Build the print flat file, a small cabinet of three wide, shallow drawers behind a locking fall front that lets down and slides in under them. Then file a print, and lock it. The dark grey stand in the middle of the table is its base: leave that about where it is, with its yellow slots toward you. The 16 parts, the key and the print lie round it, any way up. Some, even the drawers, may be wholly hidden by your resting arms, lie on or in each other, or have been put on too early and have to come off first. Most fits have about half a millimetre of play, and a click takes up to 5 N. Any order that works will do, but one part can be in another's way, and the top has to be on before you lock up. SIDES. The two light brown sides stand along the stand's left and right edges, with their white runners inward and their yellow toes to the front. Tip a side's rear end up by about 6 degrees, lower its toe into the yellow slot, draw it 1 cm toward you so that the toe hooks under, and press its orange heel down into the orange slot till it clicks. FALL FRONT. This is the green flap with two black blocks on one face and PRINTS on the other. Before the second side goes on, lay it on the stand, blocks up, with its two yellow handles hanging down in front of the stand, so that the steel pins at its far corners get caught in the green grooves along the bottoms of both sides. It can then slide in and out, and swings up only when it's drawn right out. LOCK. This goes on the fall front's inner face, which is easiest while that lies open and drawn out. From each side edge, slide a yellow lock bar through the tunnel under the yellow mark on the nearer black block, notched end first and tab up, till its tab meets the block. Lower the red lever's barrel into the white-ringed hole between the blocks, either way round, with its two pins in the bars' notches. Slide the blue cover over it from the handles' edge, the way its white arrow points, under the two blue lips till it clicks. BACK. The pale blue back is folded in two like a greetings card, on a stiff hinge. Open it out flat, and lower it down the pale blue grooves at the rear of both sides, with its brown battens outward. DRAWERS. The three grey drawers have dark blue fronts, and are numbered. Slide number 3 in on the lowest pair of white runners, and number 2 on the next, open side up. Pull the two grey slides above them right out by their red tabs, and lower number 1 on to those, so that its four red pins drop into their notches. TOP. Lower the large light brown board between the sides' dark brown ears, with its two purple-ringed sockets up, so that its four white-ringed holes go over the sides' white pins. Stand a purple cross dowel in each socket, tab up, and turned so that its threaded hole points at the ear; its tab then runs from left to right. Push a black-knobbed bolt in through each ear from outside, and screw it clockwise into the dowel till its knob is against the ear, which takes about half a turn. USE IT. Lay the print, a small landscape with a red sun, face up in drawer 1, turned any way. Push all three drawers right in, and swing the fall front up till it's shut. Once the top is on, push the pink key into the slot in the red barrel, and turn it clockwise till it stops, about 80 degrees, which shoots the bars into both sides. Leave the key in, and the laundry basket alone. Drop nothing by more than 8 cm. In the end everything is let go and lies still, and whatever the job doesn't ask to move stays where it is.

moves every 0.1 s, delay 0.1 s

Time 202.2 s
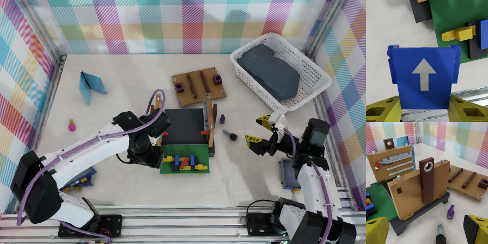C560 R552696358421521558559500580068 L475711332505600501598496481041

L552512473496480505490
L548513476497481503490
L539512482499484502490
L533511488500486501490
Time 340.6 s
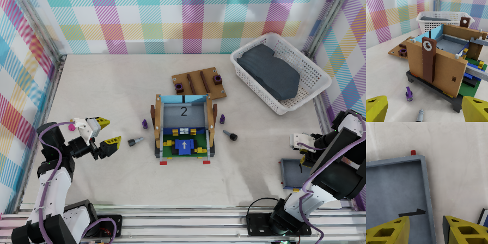C560 R603732346471596505518500598030 L443694356578521560561499421068

R496518506
R498515508502502498500
R498514507502502498500
R497515506502502499500
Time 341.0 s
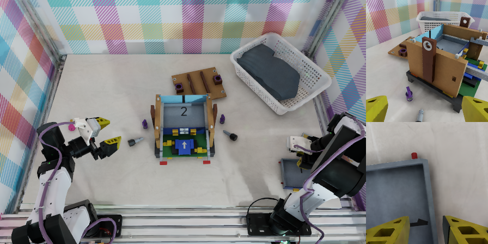C560 R602735346471596505518500598030 L443694356578521560561499421068

R497516505
R497516505
R497514506
R497511506
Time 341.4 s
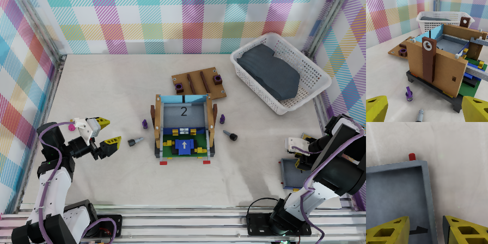C560 R601738346471596505518501598030 L443694356578521560561499421068

R498508506
R498507505
R498507504
R497507504
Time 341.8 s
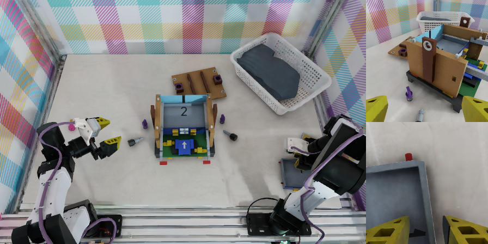C560 R601739347472596505518500598030 L443694356578521560561499421068

R497505503
R499502503
R500501503
hold
